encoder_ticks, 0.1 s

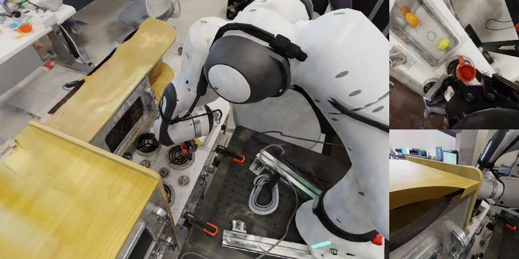R joints -1 50 -9 -119 38 168 -96, 512 -142 87, 2 -1 -100, -78 62 -2, 57. Camera 240 315 922, 27 -53 -80, -89 -45 -1
2035,2618,1942,691,2484,3959,953,57

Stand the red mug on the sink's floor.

2057,2590,1922,665,2486,3938,962,17
